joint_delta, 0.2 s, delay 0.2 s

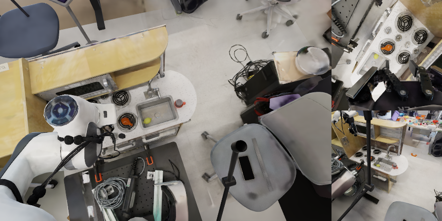R joints -26 -11 26 -147 13 147 43, 480 5 386, 17 6 -98, 77 61 17, 50. Camera 254 -196 1070, 28 -8 -96, -27 -96 0

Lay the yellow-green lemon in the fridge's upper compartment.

R457635479557412515508499
